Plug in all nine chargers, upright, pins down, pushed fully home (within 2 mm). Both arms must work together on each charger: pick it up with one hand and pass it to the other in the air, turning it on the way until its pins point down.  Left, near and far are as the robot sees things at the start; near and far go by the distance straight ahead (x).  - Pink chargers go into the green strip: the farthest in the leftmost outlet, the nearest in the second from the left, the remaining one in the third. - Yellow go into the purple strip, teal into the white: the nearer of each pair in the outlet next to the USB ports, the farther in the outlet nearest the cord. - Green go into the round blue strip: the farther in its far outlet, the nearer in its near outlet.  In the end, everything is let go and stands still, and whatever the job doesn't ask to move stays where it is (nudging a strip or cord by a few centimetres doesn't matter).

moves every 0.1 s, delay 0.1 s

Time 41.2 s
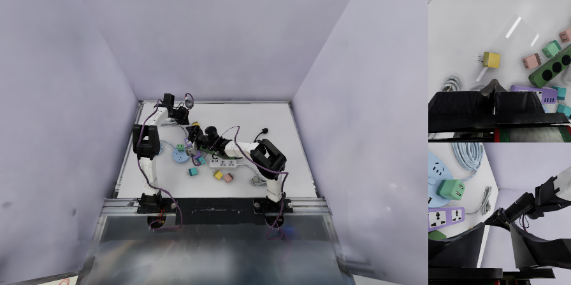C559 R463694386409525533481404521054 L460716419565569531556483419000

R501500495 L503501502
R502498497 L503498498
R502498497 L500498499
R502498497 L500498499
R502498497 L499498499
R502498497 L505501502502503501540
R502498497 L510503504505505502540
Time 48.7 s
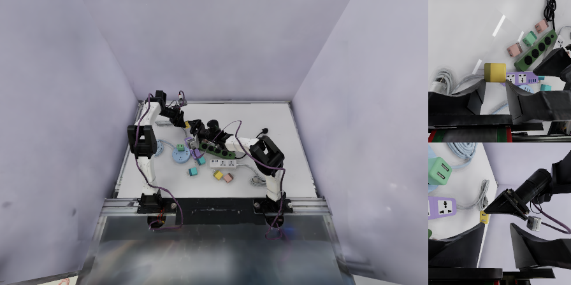C559 R465694395410525534481404522054 L455708411574565517545471416045

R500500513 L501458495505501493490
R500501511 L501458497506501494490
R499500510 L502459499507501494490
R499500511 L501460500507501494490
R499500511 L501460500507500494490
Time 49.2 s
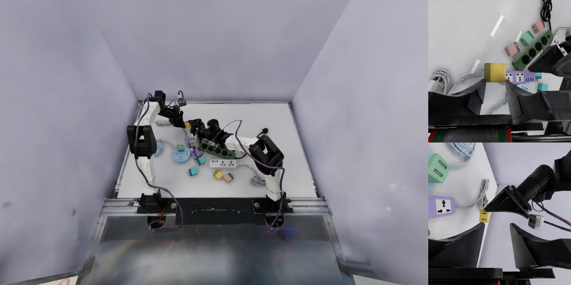C559 R465693396409525534482404522054 L455707410575565515544469416045

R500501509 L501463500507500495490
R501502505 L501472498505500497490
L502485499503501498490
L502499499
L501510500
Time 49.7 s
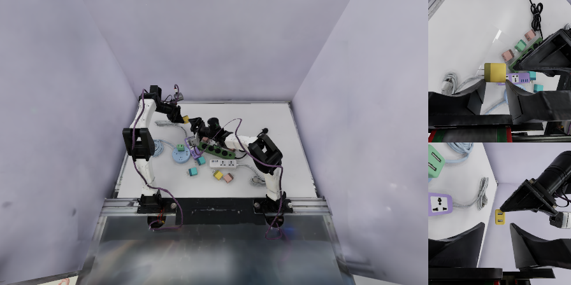C559 R465694398409525534482404522054 L455695410578559520542474413045

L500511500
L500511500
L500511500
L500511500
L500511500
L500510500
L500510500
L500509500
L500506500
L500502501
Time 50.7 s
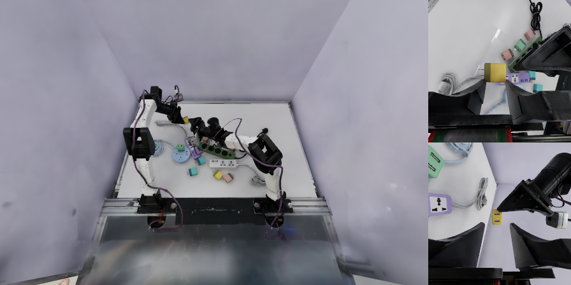C559 R465694398409525534482404522054 L455697409578560518542471414045

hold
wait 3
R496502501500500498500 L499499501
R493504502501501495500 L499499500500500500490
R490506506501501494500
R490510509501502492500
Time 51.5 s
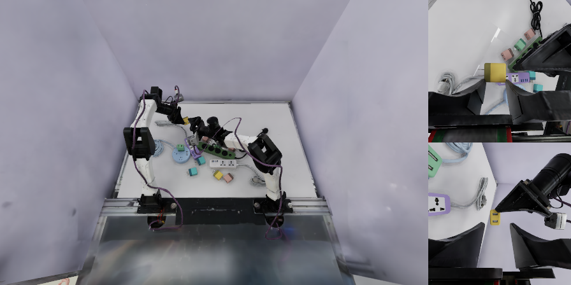C559 R464693400410526534480404521054 L455697409578560518542471414045

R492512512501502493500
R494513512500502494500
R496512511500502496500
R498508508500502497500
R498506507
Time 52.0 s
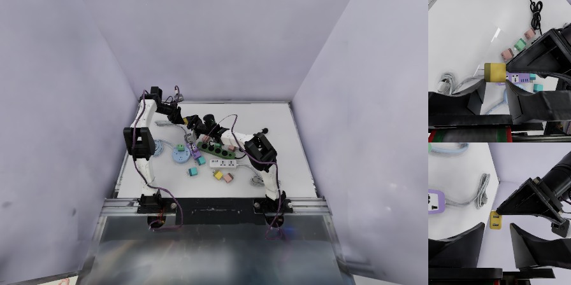C559 R461696404412530535476405521054 L455697410578560518542471414045

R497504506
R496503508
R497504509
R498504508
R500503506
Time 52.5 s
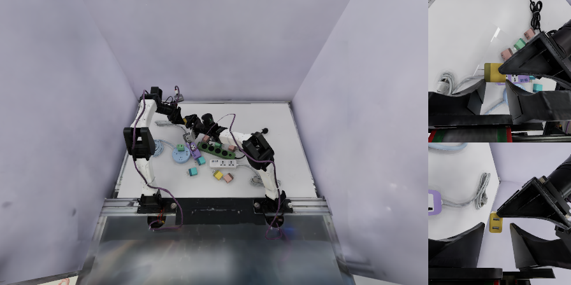C559 R459697407412531536475405520054 L455698409578560518542471414045

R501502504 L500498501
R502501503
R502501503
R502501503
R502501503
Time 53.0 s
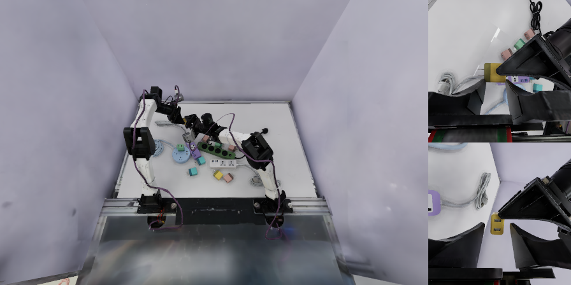C559 R459698407412531535475405520054 L455697409578560518542471414045

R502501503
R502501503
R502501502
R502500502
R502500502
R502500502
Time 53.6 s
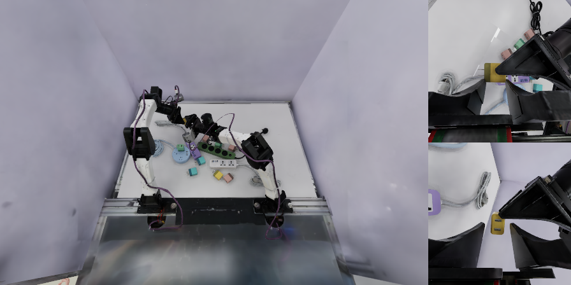C559 R459698407412532536474406521054 L455697409578560518542471414045

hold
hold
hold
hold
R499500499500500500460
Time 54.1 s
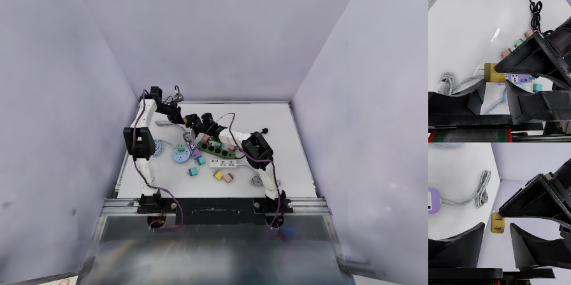C559 R460698408412532537475406521054 L455697409578560518542471414045

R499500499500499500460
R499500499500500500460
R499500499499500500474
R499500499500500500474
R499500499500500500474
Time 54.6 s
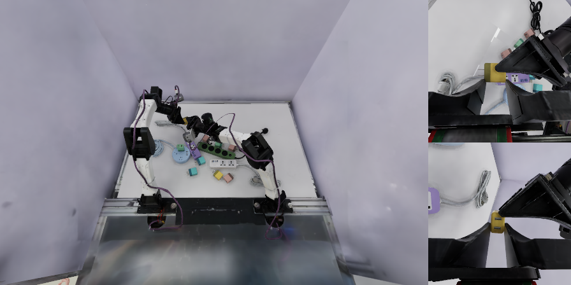C559 R460698408412532537475406521027 L455697409578560518542471414045

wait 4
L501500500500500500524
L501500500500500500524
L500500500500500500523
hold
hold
